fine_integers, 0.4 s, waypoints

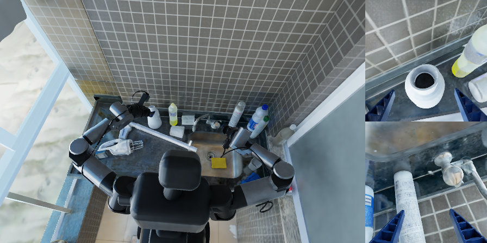R 498 -312 357, 66 2 -75, 22 95 21, 61. L 559 221 405, 65 -31 -70, -42 -91 0, 78. Camera -152 -47 1468, 52 3 -86, 8 -100 1
49788,-31203,35662,3626,23958,1618,6110,55907,22063,40547,26808,-5938,11327,7792

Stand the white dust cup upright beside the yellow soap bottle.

49773,-31241,35638,3575,23962,1586,6218,49653,24880,47446,26831,-5889,11417,7832
